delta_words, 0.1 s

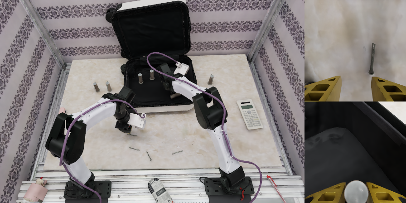R 122 909 713, 43 63 65, 84 -2 -54, 20. L -145 919 446, 18 98 3, -22 7 -97, 31. Camera 977, -4 84 54, 100 4 0

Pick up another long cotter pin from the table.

R close 20 L left 4 down 5 near 20 tipnear 4 close 1
